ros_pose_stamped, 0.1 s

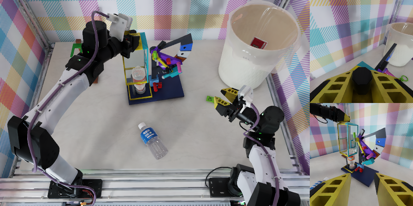R 269 -233 243, 69 72 3, 72 -69 0, 37. L 451 70 361, 78 -57 -26, -59 -81 2, 24. Camera -166 -6 948, 50 1 -87, -1 -100 -1
right_pose: {position: {x: 0.2688, y: -0.2330, z: 0.2431}, orientation: {x: -0.640, y: -0.272, z: -0.660, w: 0.284}}
right_gripper: {position: 0.0366}
left_pose: {position: {x: 0.4515, y: 0.0700, z: 0.3613}, orientation: {x: 0.755, y: -0.241, z: 0.577, w: 0.196}}
left_gripper: {position: 0.0239}

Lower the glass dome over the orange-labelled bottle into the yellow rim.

right_gripper: {position: 0.0368}
left_pose: {position: {x: 0.4485, y: 0.0709, z: 0.3486}, orientation: {x: 0.731, y: -0.238, z: 0.607, w: 0.200}}
left_gripper: {position: 0.0000}
